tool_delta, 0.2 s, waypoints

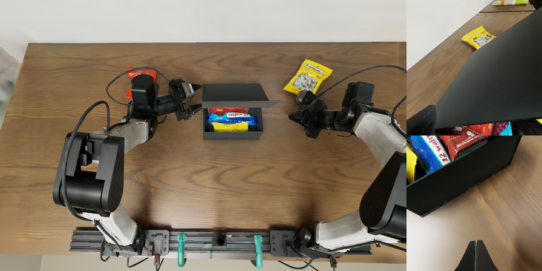R 276 693 309, -59 70 39, 55 -1 84, 0. L -16 639 357, 91 21 36, 34 12 -93, 58. Camera 794, -2 94 34, 100 2 0

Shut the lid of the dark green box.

R500500501500500500500 L483527496509497516501
